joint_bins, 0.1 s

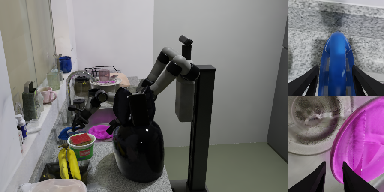R joints -28 -1 -57 -64 6 76 7, 517 -42 -118, 36 -29 -89, 75 -47 46, 25. L joints -33 -11 20 -68 -15 57 -6, 737 246 85, 69 9 -72, 14 -99 0, 50. Torso joints 652. Base. Camera 481 1761 821, -9 -93 -34, -99 10 0

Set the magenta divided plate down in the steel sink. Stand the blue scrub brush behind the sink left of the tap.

124 139 128 108 138 134 125 74 132 129 125 116 128 137 126 143 128 128 128 128
